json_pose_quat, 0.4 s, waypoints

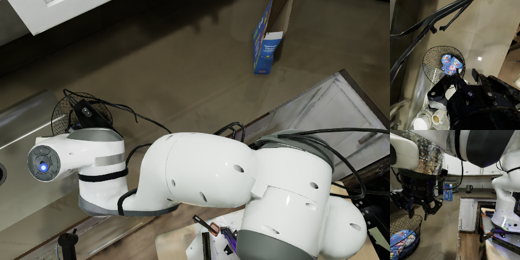R 411 412 149, 42 -13 -90, -81 -51 -30, 45. Camera 33 228 1068, 34 -10 -94, -28 -96 0
{"arm": {"position": [0.411, 0.412, 0.149], "rotation": [0.052, -0.840, 0.494, -0.218], "gripper": 0.045}}

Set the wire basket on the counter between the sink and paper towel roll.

{"arm": {"position": [0.405, 0.415, 0.143], "rotation": [0.043, -0.848, 0.481, -0.218]}}
